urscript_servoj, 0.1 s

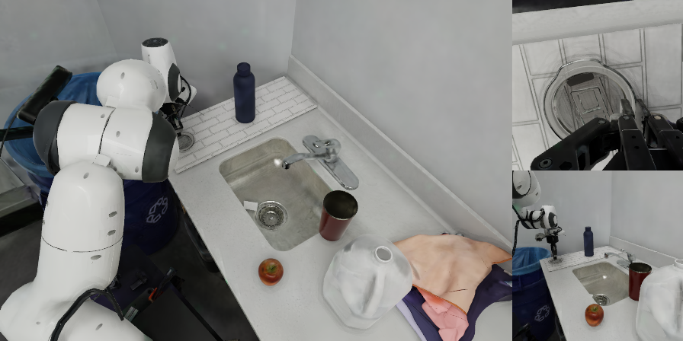R joints 21 37 24 -93 -18 125 71, 521 448 26, -1 0 -100, 35 94 0, 9. Camera 119 -313 874, 44 42 -79, 69 -72 0
servoj([0.3586, 0.6512, 0.4179, -1.6191, -0.3069, 2.1870, 1.2441])
rq_move(228)

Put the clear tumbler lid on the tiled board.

servoj([0.3671, 0.6549, 0.4100, -1.6280, -0.3167, 2.2077, 1.2544])
rq_move(186)
